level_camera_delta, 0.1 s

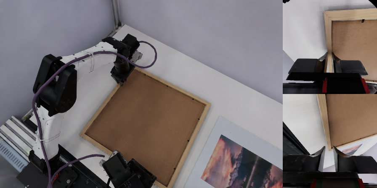R 23 699 18, 13 95 28, 57 -30 76, 31. L -95 730 436, 3 98 20, 84 8 -54, 16. Camera 756, 0 89 45, 100 0 0

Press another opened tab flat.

R493501504505492500501 L510517487492501496484
